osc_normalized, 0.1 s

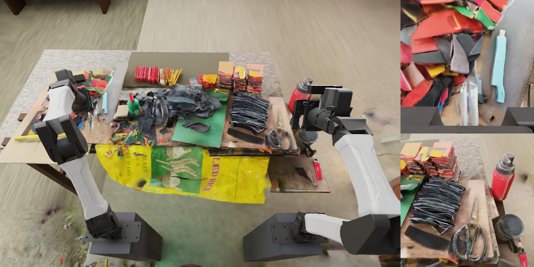R 336 -343 219, 74 0 -68, -1 -100 -1, 74. L 490 537 54, 43 13 -89, 29 -96 0, 23. Camera -119 29 879, 53 0 -85, 0 -100 1

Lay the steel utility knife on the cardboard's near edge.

[0.000, 0.000, 0.000, 0.000, 0.000, 0.000, -1.00, -0.032, 0.032, 0.023, 0.002, -0.002, 0.059, 1.00]
